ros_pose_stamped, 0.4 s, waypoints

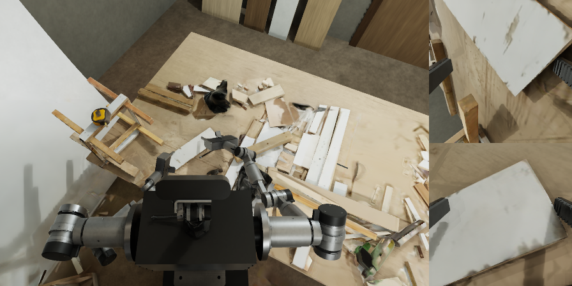R 619 -30 38, 65 44 -63, 34 -90 -28, 92. L 458 177 53, 71 -20 -68, -64 21 -74, 92. Camera -144 -38 1314, 49 -1 -87, -1 -100 1
right_pose: {position: {x: 0.6187, y: -0.0303, z: 0.0376}, orientation: {x: -0.896, y: -0.104, z: -0.383, w: 0.198}}
right_gripper: {position: 0.0920}
left_pose: {position: {x: 0.4578, y: 0.1769, z: 0.0534}, orientation: {x: -0.543, y: 0.738, z: -0.318, w: 0.245}}
left_gripper: {position: 0.0919}

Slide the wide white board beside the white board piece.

right_pose: {position: {x: 0.5832, y: 0.0443, z: 0.0380}, orientation: {x: -0.886, y: -0.149, z: -0.376, w: 0.227}}
left_pose: {position: {x: 0.4138, y: 0.2383, z: 0.0531}, orientation: {x: -0.543, y: 0.737, z: -0.320, w: 0.244}}
left_gripper: {position: 0.0920}
